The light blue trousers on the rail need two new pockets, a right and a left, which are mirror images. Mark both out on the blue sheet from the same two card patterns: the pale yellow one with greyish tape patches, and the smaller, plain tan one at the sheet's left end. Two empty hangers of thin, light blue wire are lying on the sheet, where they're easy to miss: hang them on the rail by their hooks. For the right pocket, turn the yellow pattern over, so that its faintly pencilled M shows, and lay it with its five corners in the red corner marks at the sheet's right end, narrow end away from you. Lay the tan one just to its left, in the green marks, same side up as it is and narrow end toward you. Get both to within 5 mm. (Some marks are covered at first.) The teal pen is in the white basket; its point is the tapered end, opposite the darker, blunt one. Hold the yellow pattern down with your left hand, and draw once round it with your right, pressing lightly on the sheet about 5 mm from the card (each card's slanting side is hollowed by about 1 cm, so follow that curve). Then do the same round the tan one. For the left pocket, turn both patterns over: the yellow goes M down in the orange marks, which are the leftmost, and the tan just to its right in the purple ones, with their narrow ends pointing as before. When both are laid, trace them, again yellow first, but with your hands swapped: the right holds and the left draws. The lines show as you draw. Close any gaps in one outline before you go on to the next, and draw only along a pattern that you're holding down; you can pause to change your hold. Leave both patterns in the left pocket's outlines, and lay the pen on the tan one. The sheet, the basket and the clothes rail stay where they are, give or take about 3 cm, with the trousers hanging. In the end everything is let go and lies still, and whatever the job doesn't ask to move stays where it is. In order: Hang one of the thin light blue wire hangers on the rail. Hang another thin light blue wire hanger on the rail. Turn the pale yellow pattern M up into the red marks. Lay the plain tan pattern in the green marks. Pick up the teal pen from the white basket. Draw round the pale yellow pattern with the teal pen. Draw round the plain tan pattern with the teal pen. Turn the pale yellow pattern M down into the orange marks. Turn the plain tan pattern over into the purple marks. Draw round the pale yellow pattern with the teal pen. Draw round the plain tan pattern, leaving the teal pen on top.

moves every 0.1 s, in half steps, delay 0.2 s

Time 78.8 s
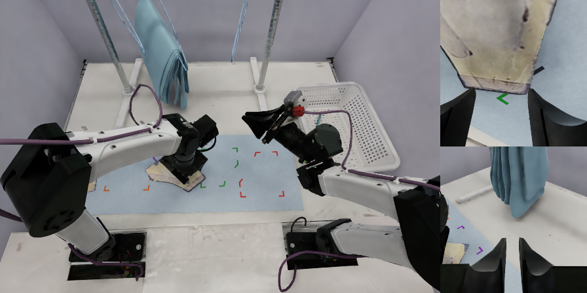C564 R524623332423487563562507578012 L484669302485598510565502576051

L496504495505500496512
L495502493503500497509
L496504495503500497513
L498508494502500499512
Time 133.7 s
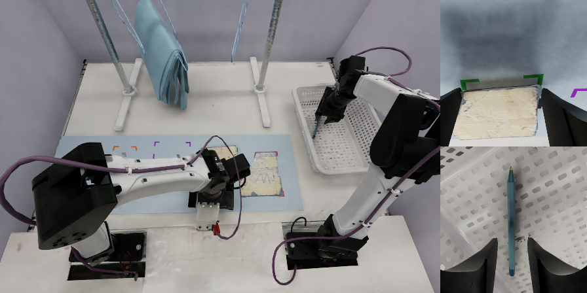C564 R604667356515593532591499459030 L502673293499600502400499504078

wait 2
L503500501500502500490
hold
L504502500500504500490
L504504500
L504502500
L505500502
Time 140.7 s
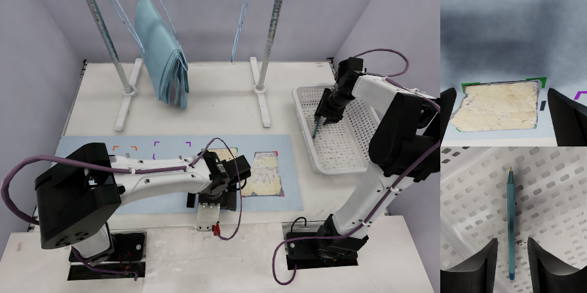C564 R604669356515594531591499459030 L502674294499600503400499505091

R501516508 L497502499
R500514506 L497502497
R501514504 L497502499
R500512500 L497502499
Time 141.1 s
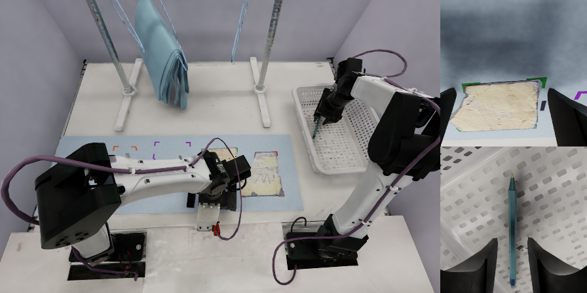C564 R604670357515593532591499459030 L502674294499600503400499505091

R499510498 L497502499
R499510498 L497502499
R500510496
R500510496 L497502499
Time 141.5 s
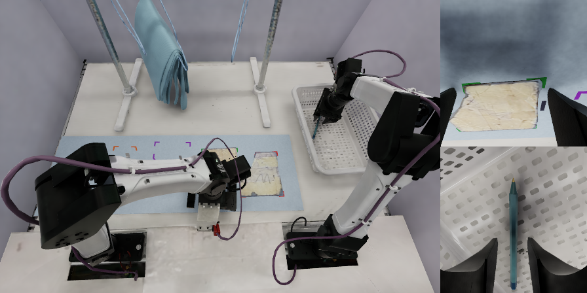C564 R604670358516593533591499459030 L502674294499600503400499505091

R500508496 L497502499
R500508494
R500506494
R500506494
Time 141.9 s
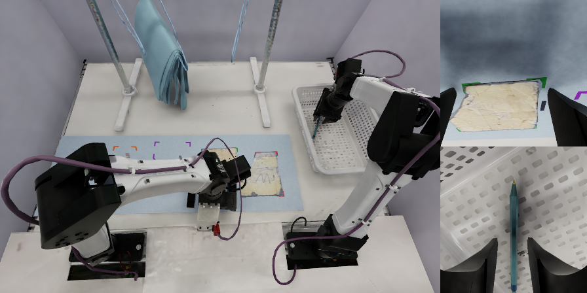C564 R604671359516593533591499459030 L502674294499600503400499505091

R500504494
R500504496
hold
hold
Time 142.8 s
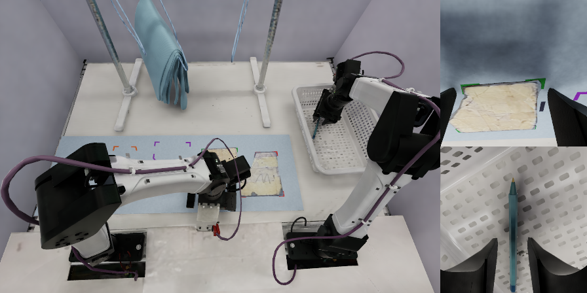C564 R604672358516593532591499459024 L502674293499600503400499505091

R499500498501500502495
R498500501501500502495
R498500501501500502495
R500484500 L505486502501500497500
R500470500 L510474504503500492500
R500454500 L505452502501500497500
R500440500 L497432499500502500500
R501442502 L497440499
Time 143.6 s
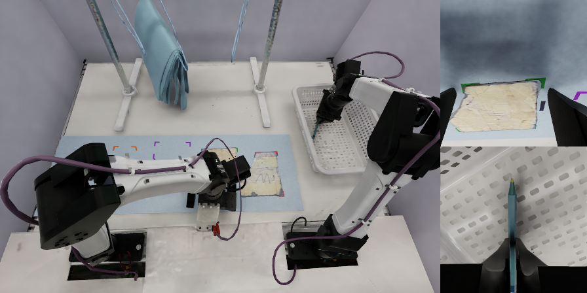C564 R604672358516593532591499459005 L502674294500600503400499505091

R503444507 L503456501
R504450509506502500495 L503476501
R502454510508502499495 L503486501
R503452514510500498495 L508486503
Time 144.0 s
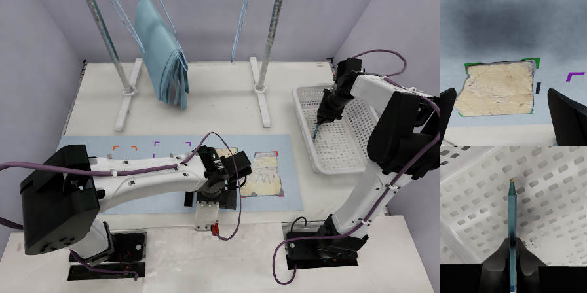C564 R604670356514595529591499459005 L501667293499600503400499505091

R504452516510500498495 L509486505
R504454516510500498495 L510486504
R503460514510500498495 L508490503
R503474507506500498495 L504494500
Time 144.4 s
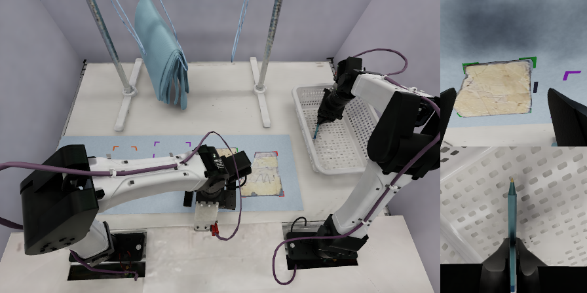C564 R604669357514595529591499459005 L501667293498600503400498505091

R500492500
R501504497
R500510496
R499510498
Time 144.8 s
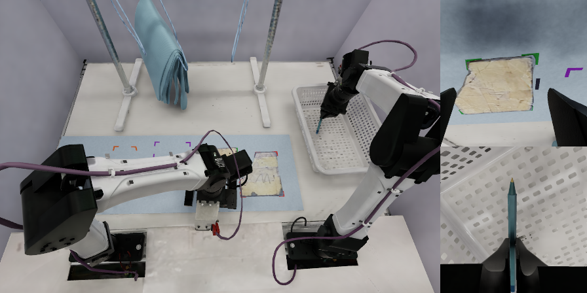C564 R604663358515593533591500459005 L501666293499600503400499505091

R502510499
R502510499
R502508499
R500508500
R502508499
R502508499
R500508500
R500508500
R502508499
R502508499
R500506500
R500504500
hold
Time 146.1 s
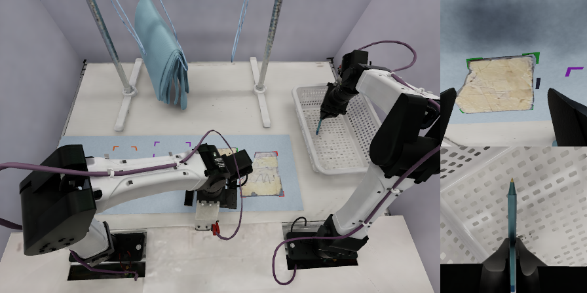C564 R604664358515593533591500459005 L502666293499600503400499505091

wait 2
R500514500
R500530500
R498544501
R499558496
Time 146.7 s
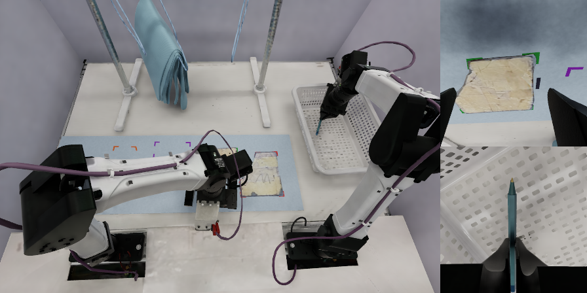C564 R604664358515593532591499459005 L502666293499600503400499505091

R496552491498500501514
R496536491498500501511
R498518494501500502510
R498512494
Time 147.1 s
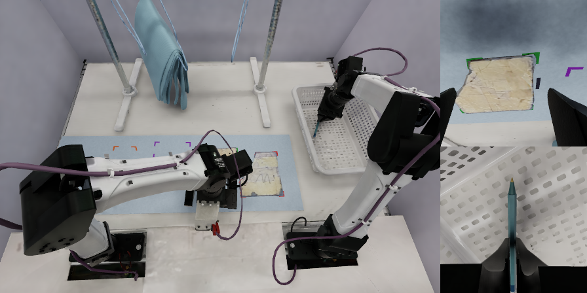C564 R604670359515593532591499459010 L502666293499600503400499505091

R497512493
R496514489
R495514487
R496510491
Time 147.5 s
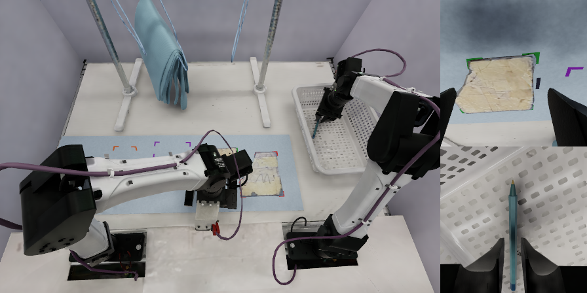C564 R604671359516593533591499459016 L502666293499600503400499505091

R498506494
R497502499
R497502499503500501484
R497502499503500501484
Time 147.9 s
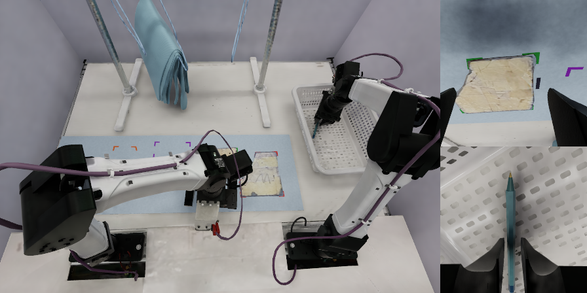C564 R604673357515594532591499459016 L502666293499600503400499505091

R497502497501500502490
R494502496501500502494
R494502496501500502494
R494502496501500502494
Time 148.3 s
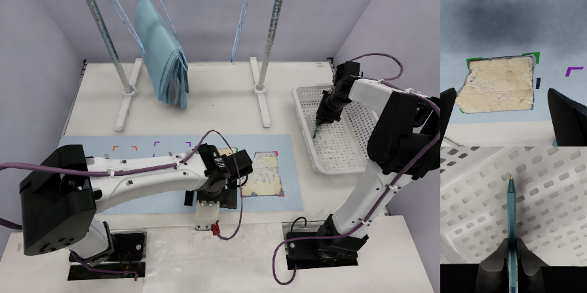C564 R604673358516593533591499459007 L502666293499600503400499505091

R494486496
R494470496
R494454496
R494438496
R494438496
R497440503
R497444508507500502494
R498446512509500501494
R499446513509500501494
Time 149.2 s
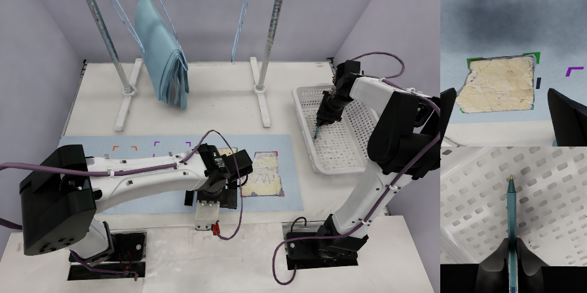C564 R604672356515594529591498459007 L502666293499600503400499505091

R498446516511502500494
R498452516511502500494
R497468510509500501494
R496490501
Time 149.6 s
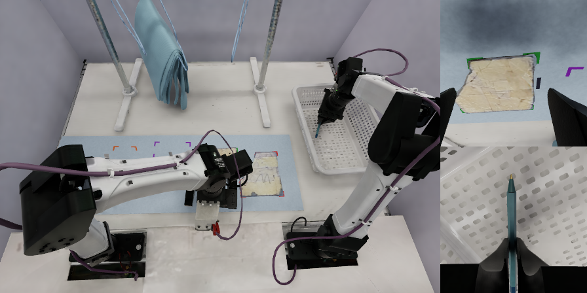C564 R604668356516594530591498459007 L502666293499600503400499505091

R495506498
R497512497
R497512497
R499512498
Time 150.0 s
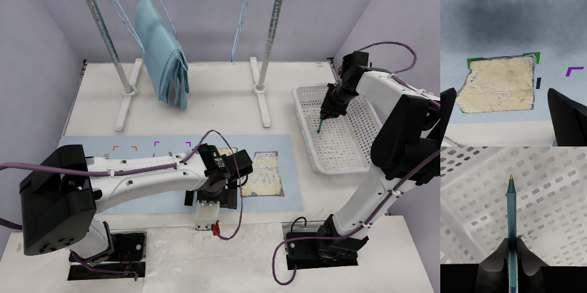C564 R604664358516593534591500459007 L502666293499600503400499505091

R499512498
R499512498
R499512498
R499510498
R499510498
R499510498
R499510498
R499510498
R499510498
R499510498
R499508498
R499504498
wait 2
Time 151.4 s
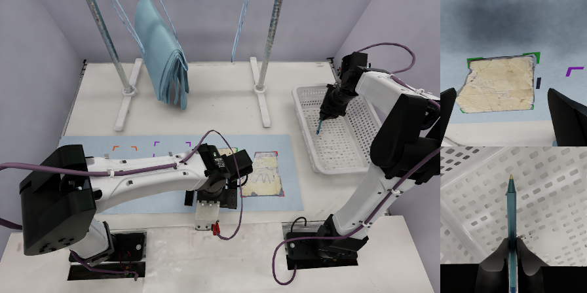C564 R604664357515593533591500459007 L502666293499600503400499505091

hold
hold
hold
hold
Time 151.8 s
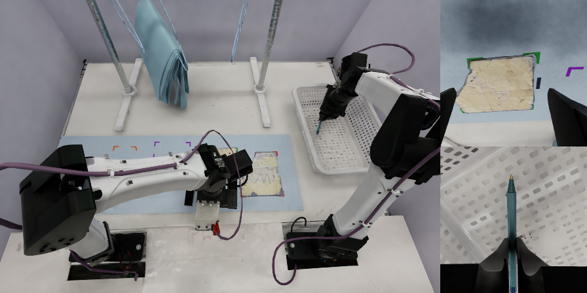C564 R604665357515593533591500459007 L502666293499600503400499505091

R500470500 L487490510499492498500
R500440500 L475480518498480494500
R499410498 L462470528497470493500
R500410504 L464474523495472493500
R489406500501488497494 L445474519490460496500
R478408487499478498494 L432474512485450495500
R464412475497462497494 L418466515484438491500
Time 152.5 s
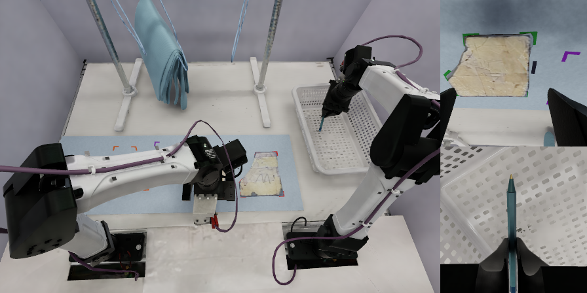C564 R604660358515594532591499459007 L500661297504600505400504500091

R451414470499450496494 L409458521483426490500
R442418467498440494494 L406462513483418490500
R441420470500434496494 L405470505478412489500
R443428469500434496494 L406474501478406487500
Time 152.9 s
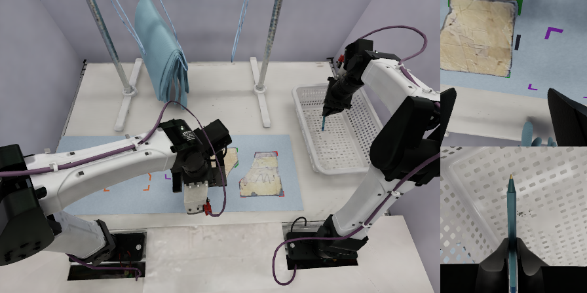C564 R600654355511595529596497471007 L492653303511599505402511486091

R444434468499434496494 L402474498475402486500
R444438466500436496494 L403476493475400486500
R439440466501438497494 L405480488474398484500
R437442465501438497494 L408480485474398482500
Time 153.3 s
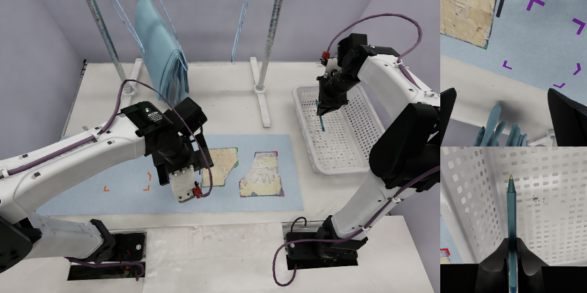C564 R592649352505596529600497495007 L483646308517598506407518467091

R435446461502438499494 L412480483473398481500
R434452457499440498494 L413482481473400481500
R431458456498440501494 L417484479472400479500
R430462453497440499494 L419482476473402476500
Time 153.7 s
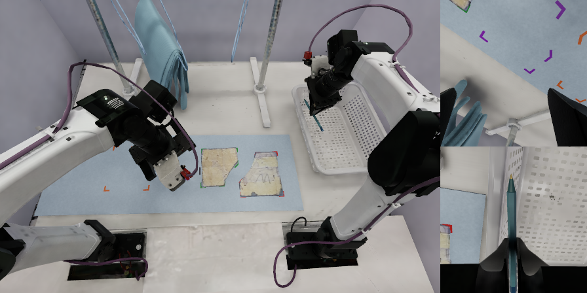C564 R583645349498596528597496522007 L470639311523597510422524443091

R429466451498440501494 L424478476475402475500
R428468449498440501494 L428476475476402473500
R428468449498440501494 L430474474476402471500
R428468449496440501494 L432472475477402470500
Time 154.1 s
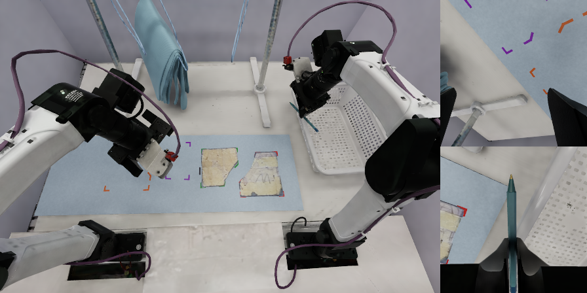C564 R572642344490596524587496549007 L457633311527595515445528422091

R427472447496440501494 L434470475479402468500
R429474444497440503494 L440472472480404467500
R429474444497440503494 L443472469482404464500
R428476443497440503494 L444472468482406464500
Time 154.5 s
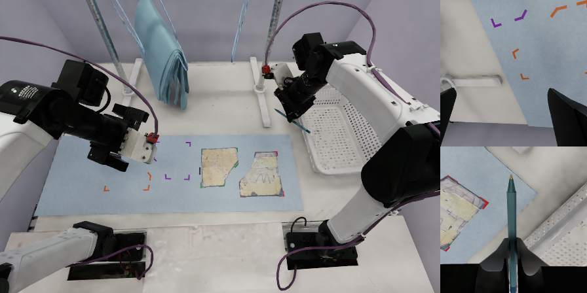C564 R560642339485597519571498571007 L445627311529593523471532410091

R430478442497440503494 L447472469483406462500
R430480442495440504494 L449474469485406461500
R432482441495440504494 L453476467484406459500
R456480453495456504494 L473486470483422464500
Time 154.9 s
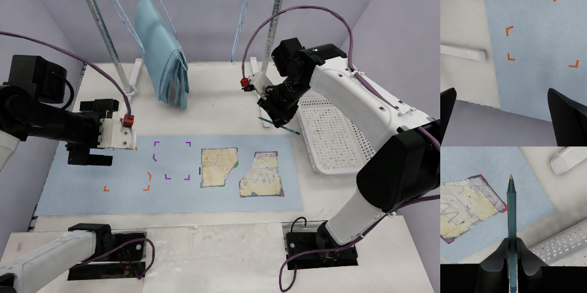C564 R550642335481597513552499585007 L436622309529590532496534406091

R460482458495458504494 L478488472485426463500
R466484462495462504494 L483492474485430463500
R461486462497462503494 L482490475487428462500
R468486468498470505494 L488492481489436466500
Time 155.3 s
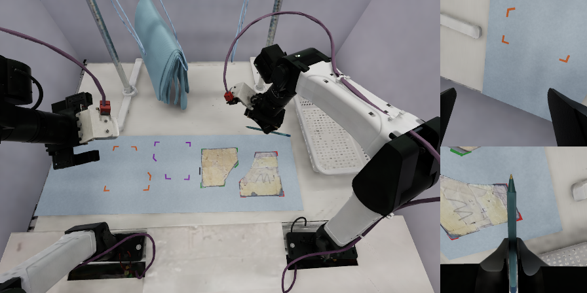C564 R541642329478597506532501595007 L428618307526588539519535408091

R471486471496472506494 L495494483489440466500
R479488474495476504494 L498498484489442466500
R479488474495476504494 L496496484489442466500
R479490474494478502494 L496496484489444466500
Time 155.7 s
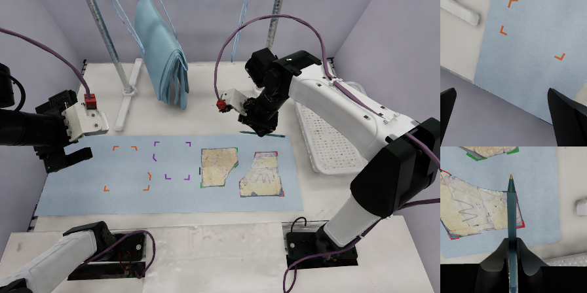C564 R536642326477597503518502598007 L423616305524587544533535412091

R477490475494478502494 L499496486490446465500
R478492477494478502494 L499496486491446467500
R479492478494480502494 L501498487491446467500
R482492481495482504494 L506498489489450468500
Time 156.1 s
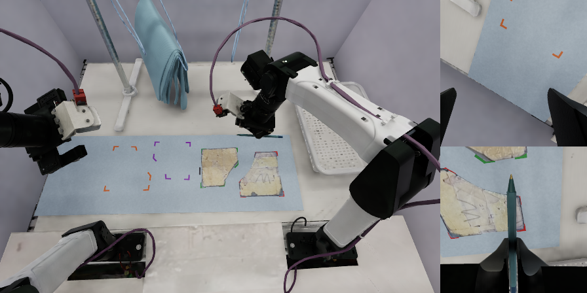C564 R533642324476597501511502599007 L420614304523586546541534416091

R488490485495486504494 L507500491489454468500
R493488488495490504494 L510504494489456468500
R494488490497492503494 L510506494490458470500
R494488490496492501494 L513508495490458470500
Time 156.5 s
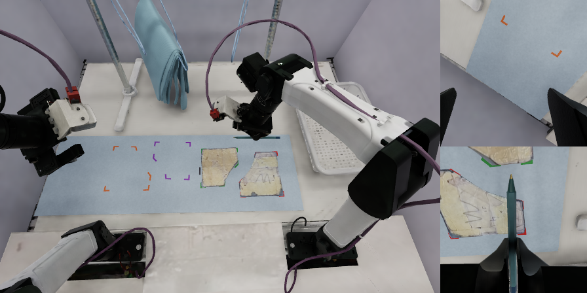C564 R532642322476597499506503600007 L419613303522585547545534418091

R494488490496492501494 L511508496490458470500
R494488491497492503494 L511508496489460472500
R495490493497494503494 L509508496490464474500
R497494497 L507508495489468478500
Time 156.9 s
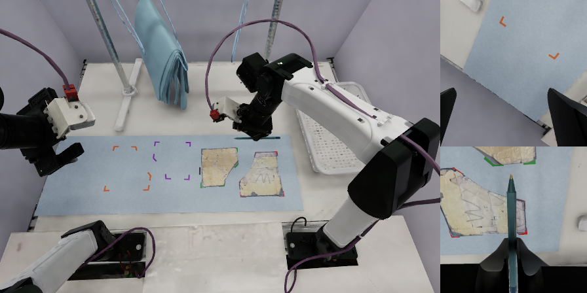C564 R531642322476597497504504600007 L420613302523585548549533419091

L507506495491470482500
L504504494492474486500
L504502494495478487500
L503502497496482491500
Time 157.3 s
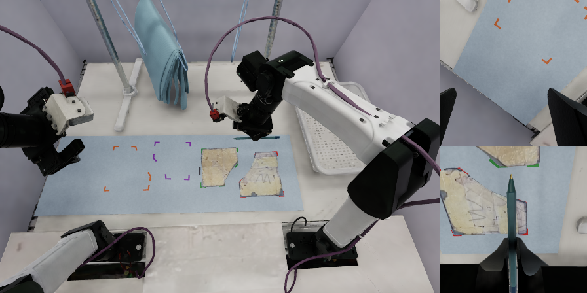C564 R531640321475597496502505600007 L420614303525585547555528421091

L503502497497486493500
L501500497498488494500
L500500500499492496500
hold
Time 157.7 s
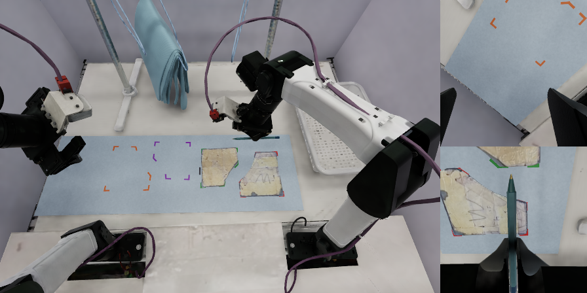C564 R531641321475597495502505600007 L421614302525584547562524425091

hold
hold
hold
R481506490500488500494 L482490492502486499500
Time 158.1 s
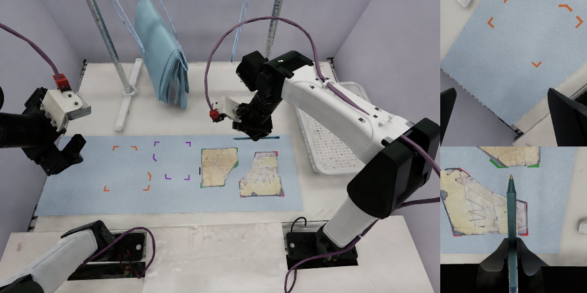C564 R531641321475597495502505600007 L421614302525584548565522427091

R461510479500472500494 L466482484504470494500
R442514467498458501494 L451474474504454490500
R433514462499450503494 L451466470506448489500
R433514462497448503494 L461464466507450486500
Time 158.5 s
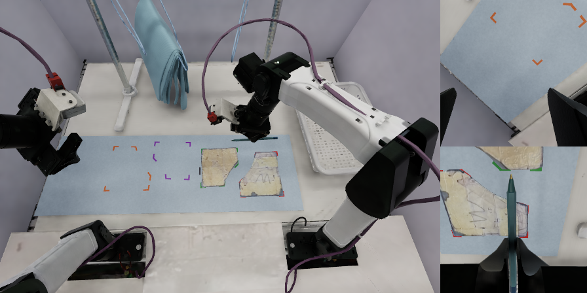C564 R528642319476597494496506600007 L417614301521584550571522433091

R437512460497448503494 L466466462507450484500
R439514460497446503494 L467470459506450483500
R440516457497446503494 L469472459504450483500
R441516454497446503494 L471474460505450481500
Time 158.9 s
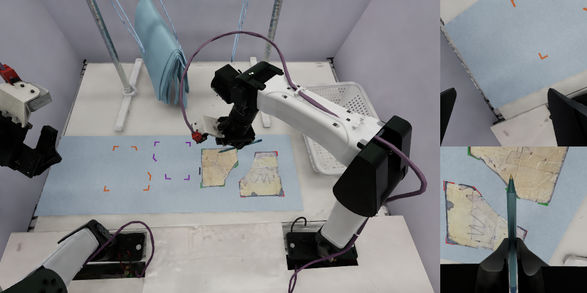C564 R518644314477596487472506596007 L408609297509581558588521457091

R440516457498446505494 L473474459505450481500
R441518454496446506494 L473474459506450483500
R441520454496446506494 L475476458506450483500
R442520452495446504494 L475478458506452483500
